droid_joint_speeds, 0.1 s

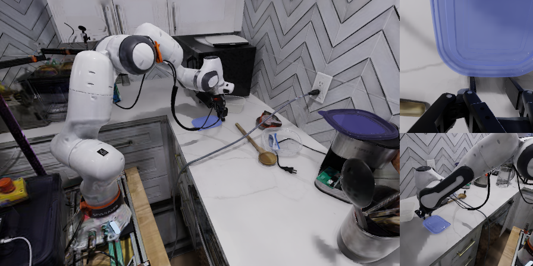R joints 35 24 -14 -104 -1 140 25, 643 253 14, 19 -2 -98, 3 100 -2, 42. Camera 112 -558 582, 36 74 -57, 90 -44 -1

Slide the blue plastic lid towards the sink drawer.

[0.04, -0.23, 0.05, -0.35, -0.05, 0.13, -0.08, 0.52]
